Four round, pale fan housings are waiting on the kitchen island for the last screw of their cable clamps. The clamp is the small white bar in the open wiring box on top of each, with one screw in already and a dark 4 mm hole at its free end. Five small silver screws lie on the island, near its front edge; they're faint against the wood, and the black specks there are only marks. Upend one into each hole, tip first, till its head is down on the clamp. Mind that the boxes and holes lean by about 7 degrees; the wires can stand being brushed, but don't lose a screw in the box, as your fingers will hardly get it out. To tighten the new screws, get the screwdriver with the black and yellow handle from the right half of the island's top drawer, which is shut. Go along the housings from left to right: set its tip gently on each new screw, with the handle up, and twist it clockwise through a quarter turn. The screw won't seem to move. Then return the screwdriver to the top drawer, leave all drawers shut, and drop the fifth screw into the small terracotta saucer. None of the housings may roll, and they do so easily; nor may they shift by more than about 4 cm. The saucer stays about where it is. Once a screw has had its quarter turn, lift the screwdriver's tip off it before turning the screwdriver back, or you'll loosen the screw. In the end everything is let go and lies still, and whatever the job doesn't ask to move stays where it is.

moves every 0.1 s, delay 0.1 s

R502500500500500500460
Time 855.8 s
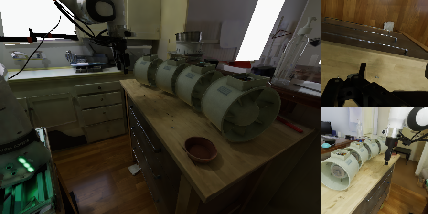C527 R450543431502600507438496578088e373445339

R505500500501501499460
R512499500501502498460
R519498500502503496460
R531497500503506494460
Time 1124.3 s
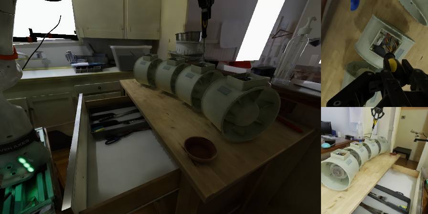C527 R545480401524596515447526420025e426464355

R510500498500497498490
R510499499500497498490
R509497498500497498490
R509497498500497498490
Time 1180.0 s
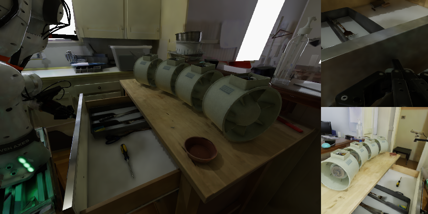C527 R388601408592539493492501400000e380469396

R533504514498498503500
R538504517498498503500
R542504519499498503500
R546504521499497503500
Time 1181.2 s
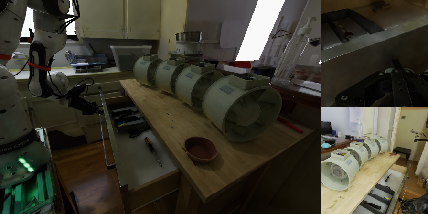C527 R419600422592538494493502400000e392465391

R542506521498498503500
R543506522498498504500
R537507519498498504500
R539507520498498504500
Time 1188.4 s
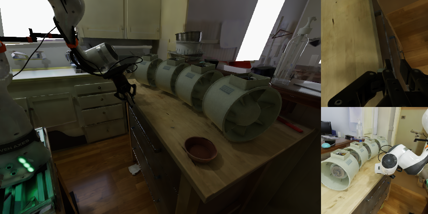C527 R466578409549570448413543476021e397451363

R506487471514524499500
R506488472514524500500
R507489473514524500500
R508489474513524500500
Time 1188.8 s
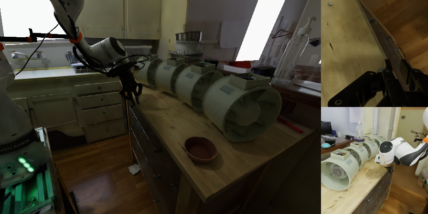C527 R473575402537578449410544502021e396449358

R509490475513525500500
R509491476513525500500
R511492477514525500500
R512492477514525500500
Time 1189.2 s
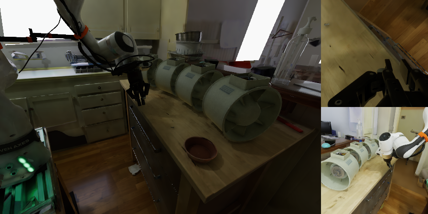C527 R481572395526585454413541528021e395449354

R513492477514525500500
R514492477514525501500
R514493478513525501500
R515493479513525501500
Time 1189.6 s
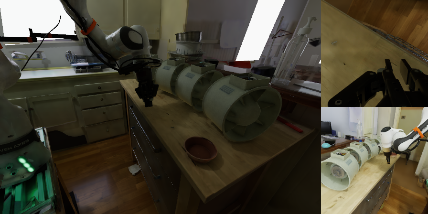C527 R491569387516591462423536553021e397448351

R516494480513524502500
R516496481513524502500
R518497482513524502500
R519499483513523503500
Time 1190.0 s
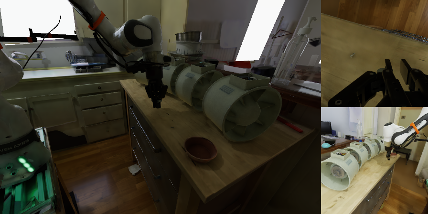C527 R500566378510596472439528574021e399448348

R520500483514523503500
R521500484514523504500
R521500483514522504500
R520501486513520504500
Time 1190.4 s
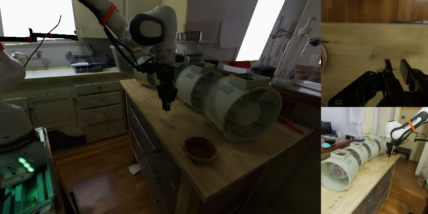C527 R510563369506599484459517590021e402449346

R512502494509515504500
R508507499508512504500
R503510503508511505500
R502512505508510505500
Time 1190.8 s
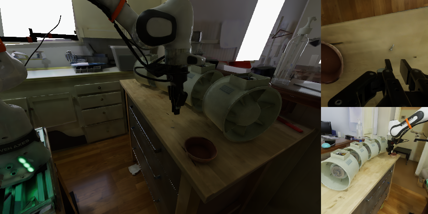C527 R518562361504600492474509596021e407451344

R498511507506507504500
R496512508505506504500
R494512510504505504500
R493512511504504504500
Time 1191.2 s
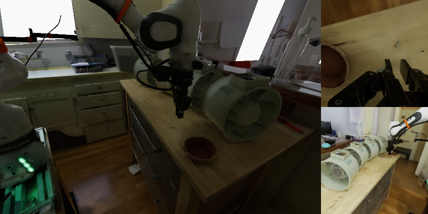C527 R521564358504600496480505598021e410452343

R493512511504504504500
R492513512504504504500
R491514513503503504500
R490514514503503504500
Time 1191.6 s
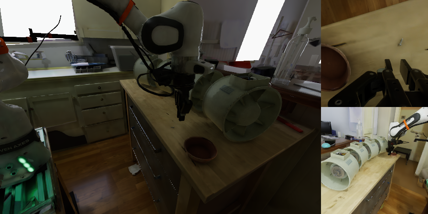C527 R523567357503600497483503598021e412453343

R489511515503502504500
R488508515503502504500
R488506515503502504500
R488505514502502504500
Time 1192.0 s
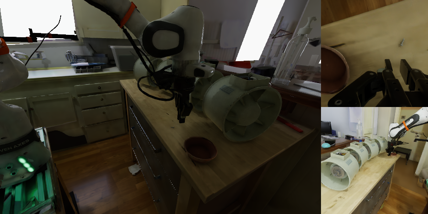C527 R523569357503600498483503599021e413454343

R488504514502502504500
R488504513502501504500
R489503511501501503500
R490502507
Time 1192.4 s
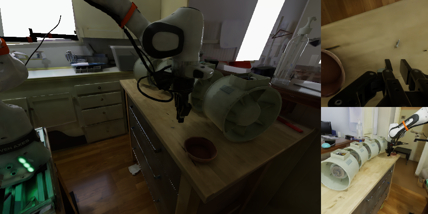C527 R522569360502600500484501599021e413454343

R493500503
R495500500
R496499499
R497499498
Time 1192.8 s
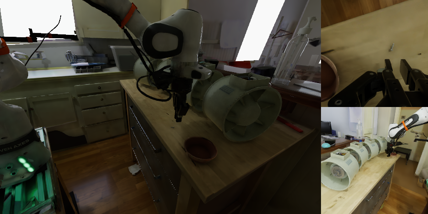C527 R520570361500600500485500599021e413454344

R498498498
R499498498
R499497498
R499497498
R499498498
hold
